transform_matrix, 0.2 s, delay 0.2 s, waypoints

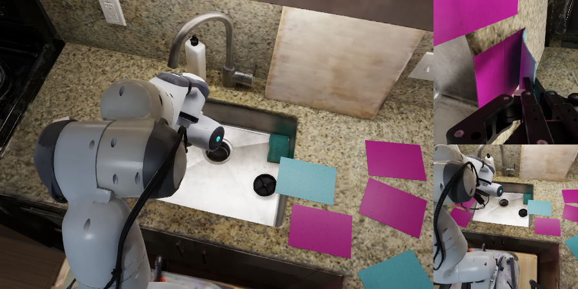R 600 146 61, 49 76 -43, 19 39 90, 2. Camera -3 -165 1023, 46 5 -89, 12 -99 0
matrix: -0.854 0.187 0.486 0.600 0.518 0.389 0.762 0.146 -0.046 0.902 -0.429 0.061; gripper: 0.002

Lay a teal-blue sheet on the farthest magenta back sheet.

matrix: -0.850 0.189 0.492 0.597 0.524 0.386 0.759 0.141 -0.047 0.903 -0.427 0.043; gripper: 0.000
